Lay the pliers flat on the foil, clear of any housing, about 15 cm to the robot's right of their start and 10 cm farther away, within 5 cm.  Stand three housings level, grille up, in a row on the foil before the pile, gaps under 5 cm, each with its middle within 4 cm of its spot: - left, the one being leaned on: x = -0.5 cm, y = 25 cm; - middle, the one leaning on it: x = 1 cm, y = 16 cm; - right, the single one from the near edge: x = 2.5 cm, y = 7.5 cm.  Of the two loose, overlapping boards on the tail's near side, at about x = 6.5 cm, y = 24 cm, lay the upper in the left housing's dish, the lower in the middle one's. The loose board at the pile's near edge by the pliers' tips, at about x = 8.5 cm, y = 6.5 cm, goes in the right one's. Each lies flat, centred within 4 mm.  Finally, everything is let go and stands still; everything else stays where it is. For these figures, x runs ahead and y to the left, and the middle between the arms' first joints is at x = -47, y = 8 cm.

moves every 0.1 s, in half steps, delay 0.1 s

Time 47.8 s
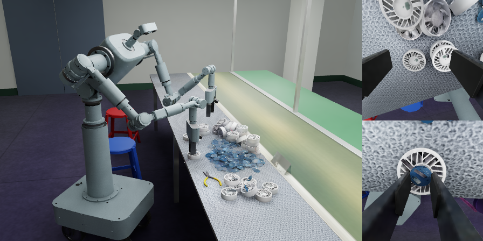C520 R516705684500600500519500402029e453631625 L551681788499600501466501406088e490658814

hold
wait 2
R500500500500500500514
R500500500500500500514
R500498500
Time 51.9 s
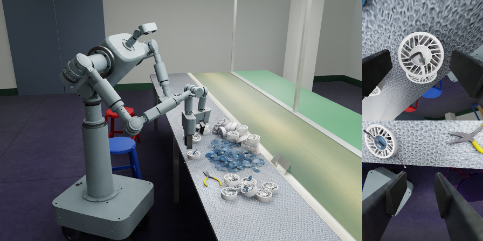C520 R509681654500600500519500402043e447628601 L524699738486597520420500441088e490654791

L497510503
L497510503
L499508503
L499506503
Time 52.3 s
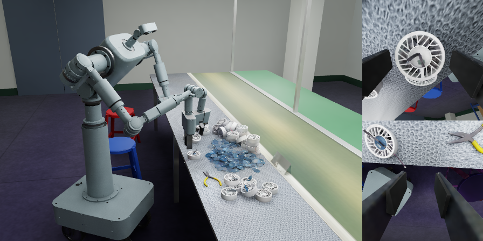C520 R509681654500600500519500402043e447628601 L523701739486597520420500440088e489655792

L498506501
L498506501
L501506502
L501506502
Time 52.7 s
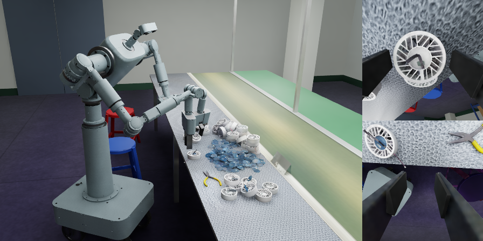C520 R509681654500600500519500402043e447628601 L523702739486597520420500440088e489655792

L498504501
L498504501
L499506503
L501506502
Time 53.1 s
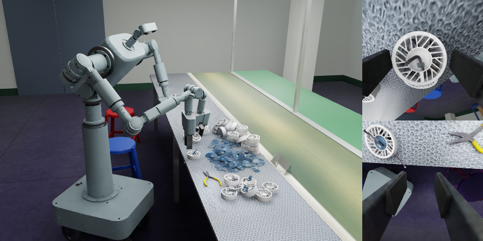C520 R509681654500600500519500402043e447628601 L523703739486597520420500440088e488656792

L500504500
L498504501
L499504503
L499504503
